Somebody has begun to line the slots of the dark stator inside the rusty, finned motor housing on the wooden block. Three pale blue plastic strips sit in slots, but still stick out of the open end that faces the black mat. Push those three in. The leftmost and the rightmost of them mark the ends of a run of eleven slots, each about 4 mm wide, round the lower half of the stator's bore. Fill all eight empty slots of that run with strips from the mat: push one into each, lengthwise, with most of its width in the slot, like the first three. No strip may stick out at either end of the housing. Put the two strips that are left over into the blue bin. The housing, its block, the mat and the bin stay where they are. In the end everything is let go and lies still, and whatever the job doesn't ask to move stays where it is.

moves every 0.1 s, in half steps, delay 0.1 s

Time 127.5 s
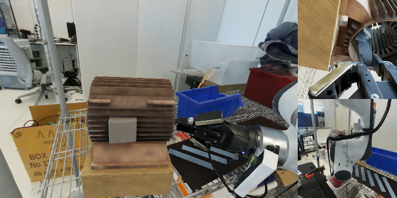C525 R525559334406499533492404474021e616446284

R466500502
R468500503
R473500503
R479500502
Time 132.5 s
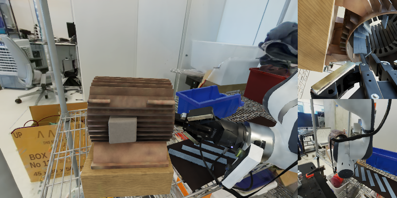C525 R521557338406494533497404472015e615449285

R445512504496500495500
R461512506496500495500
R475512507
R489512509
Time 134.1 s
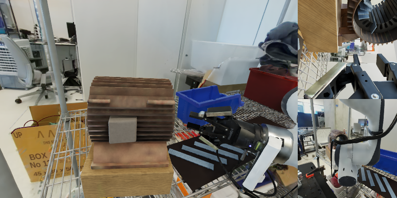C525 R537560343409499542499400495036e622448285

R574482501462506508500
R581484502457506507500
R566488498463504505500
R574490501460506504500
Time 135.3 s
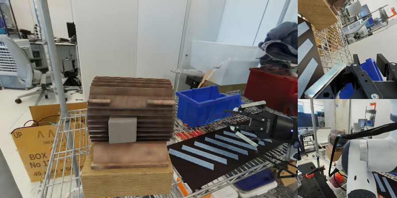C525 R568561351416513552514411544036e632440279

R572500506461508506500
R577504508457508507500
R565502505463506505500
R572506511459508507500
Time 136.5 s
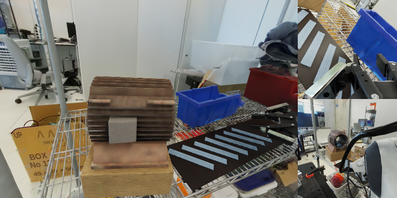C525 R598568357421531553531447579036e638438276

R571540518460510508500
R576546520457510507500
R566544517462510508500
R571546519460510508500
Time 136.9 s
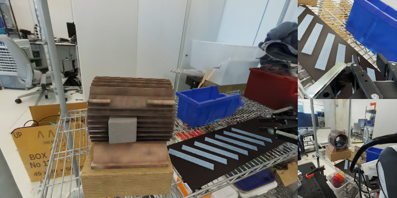C525 R608573359422538550537462585036e640440277

R577548522457510507500
R567544519461510506500
R570546522461510506500
R565546520462510508500
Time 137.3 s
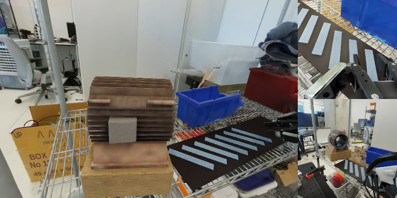C525 R618578362423543547542479588036e642445279

R557542517466508506500
R550544516472508505500
R542542512476506504500
R534540509478504505500
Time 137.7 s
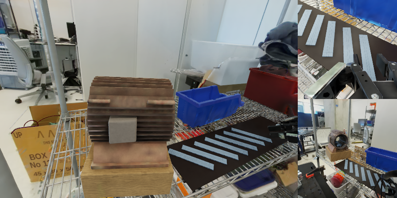C525 R626584364424547545547492588036e644449281

R525530507484502503500
R516526506488502503500
R510522502490500502500
R507522501492500501500
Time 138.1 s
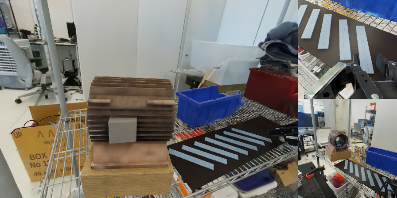C525 R628588365424549543548497588036e645454283

R507522501492500501500
R507522501494500501500
R507522501494500501500
R507516501494500501500
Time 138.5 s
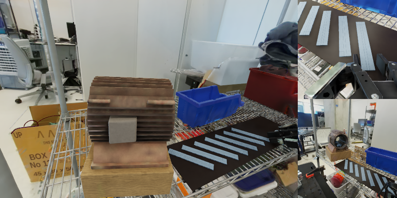C525 R628591365424549543548498588036e646456284

R507510501
R507506501
R508506499
R508506499
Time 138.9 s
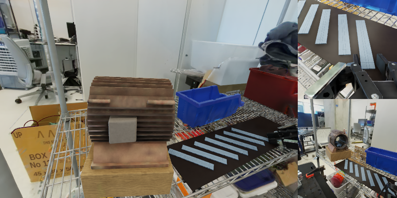C525 R629592365424549542548498588036e646457284

R507506497
R506506498
R506504498
R504504498
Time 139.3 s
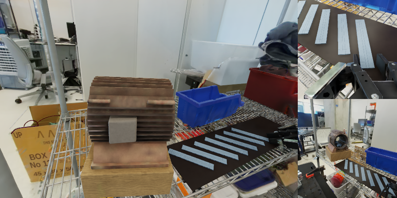C525 R629592365424549542548500588036e646457284

R503504497
R501504497
R501504497
R501504497
R501504497
R501504497
R501504497
R501504497
R501504497
R501504497500500500464
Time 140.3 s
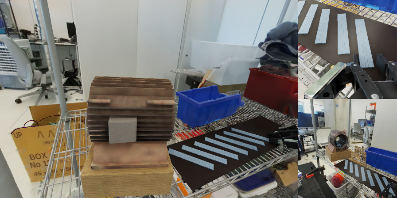C525 R629592365424550541548500588036e646457284

R501504497500500500464
R501504497500500500468
R500506500499502498478
R500506500499502498478
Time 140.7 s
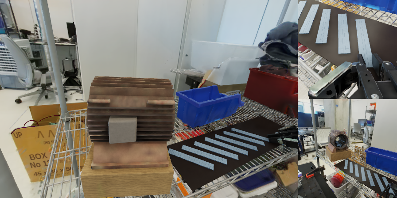C525 R629592365423549541548501588021e646457284

R500506500499502498478
R500506500
R500506500
R500506500
R500506500
R500506500
R500506500
R500506500
R500506500
R495482498502500499490
R491460495504500498490
R460436478514492496490
R429412461525486493490
R407398451533482495490
R396392449533484497490
R396394451533486497490
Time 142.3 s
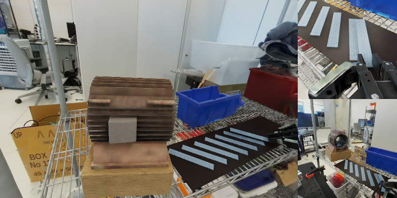C525 R623588361422548540541492591021e644452283

R421410462527490497490
R424414461527490497490
R423416461530490498490
R415412458532488497490
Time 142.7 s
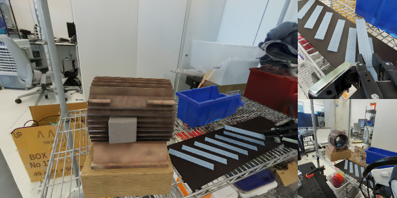C525 R612581355420545539534480592021e641445280

R427420466526492500490
R423420463528490499490
R421418462530488498490
R412414457534486498490
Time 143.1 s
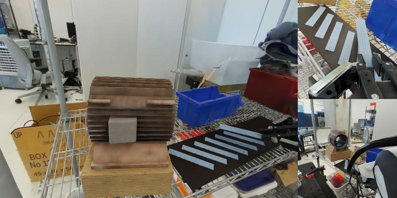C525 R603576349418542538527469591021e638440277

R427422466528490499490
R423422463529490501490
R421420462530490500490
R412418457535488500490
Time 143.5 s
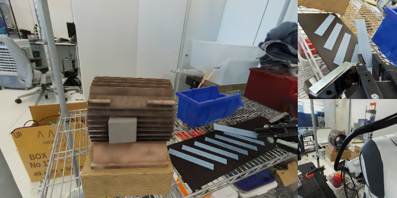C525 R593572344416540537520458589021e635435275

R426426464529490501490
R423426463529488501490
R420426460531488502490
R412424457535486500490
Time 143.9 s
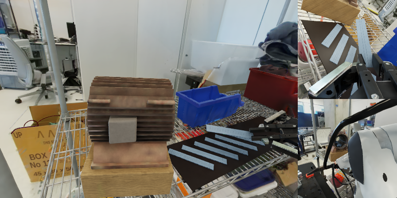C525 R584569339414538536513450585021e633432273

R429432465529490501490
R424434465527490502490
R423434468527492502490
R420436467527492502490
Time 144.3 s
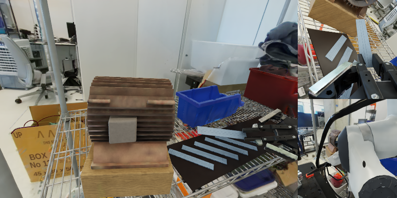C525 R574565334412535533506440580021e629430271

R431440471523494503490
R439444478517496504490
R446450486514500503490
R453452492512502503490
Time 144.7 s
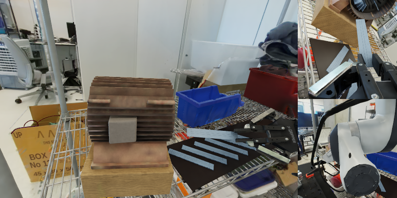C525 R564563329411533532502434575021e626428270

R457456492510502502490
R462458492510502502490
R467460494508502503490
R470460496507502501490
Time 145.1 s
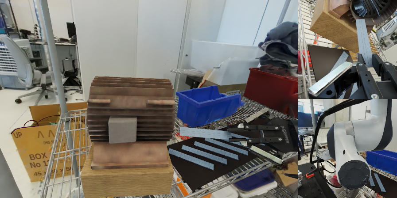C525 R559562328411532532502432574021e624428270

R472462495507502501490
R472462495509502501490
R476462495509502501490
R481464497507502501490
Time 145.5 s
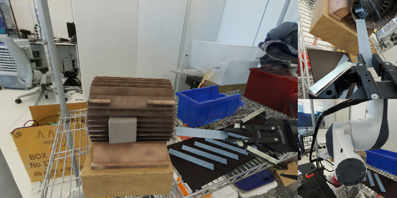C525 R556562328411531532502432573021e623428270

R487464499507502501490
R489464500507502501490
R489464500507502501490
R489464500507502501490
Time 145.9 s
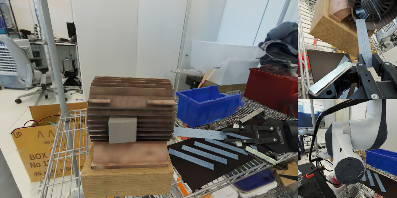C525 R555562328411531532502432573021e622428270

R491466499
R495472498
R498480496
R499490498
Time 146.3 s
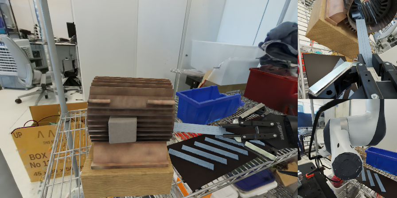C525 R554558328411530533503430571021e622426267

hold
hold
R498506501
R499504503
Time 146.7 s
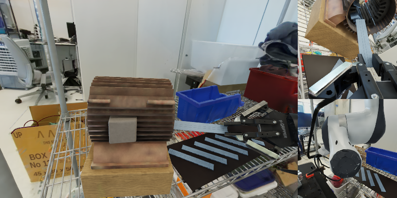C525 R554557327411530534503429571021e622424266

R499504503
R499506503
R499506503
R499506503
R500506504
R500504504
R501502506
R501502506
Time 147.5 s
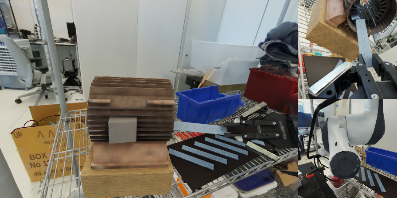C525 R554557327411530533503430571021e622425266

R502500506
hold
hold
hold
